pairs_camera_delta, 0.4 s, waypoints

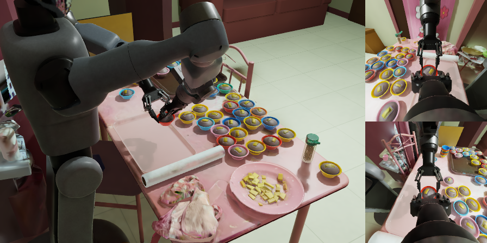R -63 -21 1355, -40 39 83, 76 -37 54, 55. L -66 -14 1366, 50 86 -10, -75 37 -54, 73. Camera 869, 1 -82 -57

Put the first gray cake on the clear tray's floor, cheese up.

R: position x=-2 y=+6 z=+9 rotation rx=+0.0 ry=+0.1 rz=+0.0 grip=-1 | L: position x=+0 y=+0 z=+0 grip=-2
